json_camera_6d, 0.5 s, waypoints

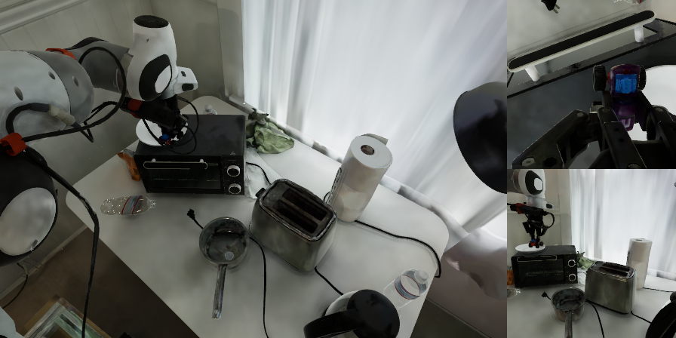R -256 -112 876, -13 56 82, -93 -35 10, 27. Camera 913, 0 -62 -79
{"arm": {"position": [-0.256, -0.112, 0.876], "rotation": [-0.345, 0.749, -0.566, -0.930, -0.354, 0.099], "gripper": 0.027}}

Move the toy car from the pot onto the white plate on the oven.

{"arm": {"position": [-0.296, -0.182, 0.921], "rotation": [-0.272, 0.756, -0.596, -0.957, -0.278, 0.084], "gripper": 0.000}}
